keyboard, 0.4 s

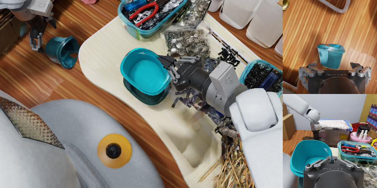R 45 790 389, -63 46 63, 68 -6 73, 3. L -317 1076 594, 13 99 0, -26 3 -96, 102. Camera 930, 0 94 35, 100 0 0

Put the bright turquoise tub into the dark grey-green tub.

R> a1 f2 s1 x3 L> a1 f1
